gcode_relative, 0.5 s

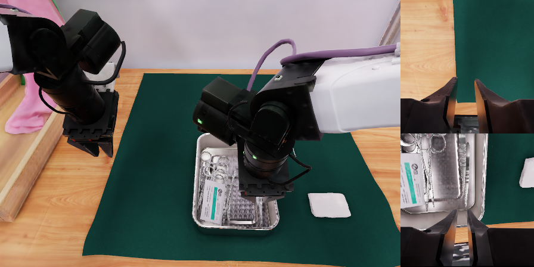R 190 -105 83, 39 -11 -92, -5 -99 10, 14. L 265 188 119, 36 1 -93, 0 -100 -1, 25. Camera -69 -10 494, 71 2 -70, 2 -100 -1

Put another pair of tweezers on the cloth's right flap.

T1 G91 G1 X-1.2 Y-5.3 Z-20.2 A-0.1 B0.0 C0.6 S13.0
T2 G91 G1 X0.0 Y0.0 Z0.0 A0.0 B0.0 C0.0 S26.3
